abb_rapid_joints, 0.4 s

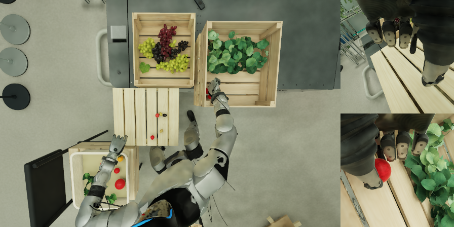R joints -25 -50 62 63 -50 6 -18, 157 -439 193, -30 -40 -87, 94 2 -33, 32, tips -20 71 141, -20 120 145, -20 81 88, -31 82 80, -48 89 77. L joints -46 78 -84 -2 55 -3 18, 213 188 253, -7 10 -99, 58 -80 -12, 54, tips 3 60 144, 2 129 144, 11 84 89, 24 88 82, 39 94 78. Camera 252 -172 987, -8 6 -99, -56 -83 0
T_ROB_R: MoveAbsJ [-24.7,-49.6,61.9,63.3,-50.2,5.8,-17.9], vmax, fine, tool0;
T_ROB_R: g_MoveTo 32.2;
T_ROB_R: Set_thumb [-20.2,70.9,140.7];
T_ROB_R: Set_index [-19.6,120.5,145.2];
T_ROB_R: Set_middle [-19.9,80.8,88.3];
T_ROB_R: Set_ring [-30.9,82.5,80.3];
T_ROB_R: Set_little [-48.1,89.3,76.6];
T_ROB_L: MoveAbsJ [-45.7,77.8,-84.1,-1.8,55.0,-2.9,17.5], vmax, fine, tool0;
T_ROB_L: g_MoveTo 53.6;
T_ROB_L: Set_thumb [2.7,59.5,143.9];
T_ROB_L: Set_index [1.8,129.2,144.1];
T_ROB_L: Set_middle [10.7,84.3,89.3];
T_ROB_L: Set_ring [24.0,87.5,82.4];
T_ROB_L: Set_little [39.3,94.3,78.4];

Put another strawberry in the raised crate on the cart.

T_ROB_R: MoveAbsJ [-26.1,-45.1,62.3,72.6,-50.7,5.3,-19.6], vmax, fine, tool0;
T_ROB_R: g_MoveTo 0.0;
T_ROB_R: Set_thumb [-20.2,70.8,140.7];
T_ROB_R: Set_index [-19.6,120.4,145.2];
T_ROB_R: Set_ring [-31.0,82.4,80.4];
T_ROB_L: g_MoveTo 56.8;
T_ROB_L: Set_thumb [2.9,60.1,143.9];
T_ROB_L: Set_index [2.0,128.5,144.0];
